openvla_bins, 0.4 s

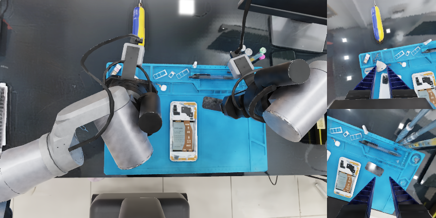R 182 -18 669, -17 -7 98, 93 -35 14, 41. L -77 -73 659, -2 -40 92, 98 16 9, 32. Camera 693, 11 -10 -99

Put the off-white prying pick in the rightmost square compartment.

142 130 129 123 131 142 105 139 118 136 129 128 115 74
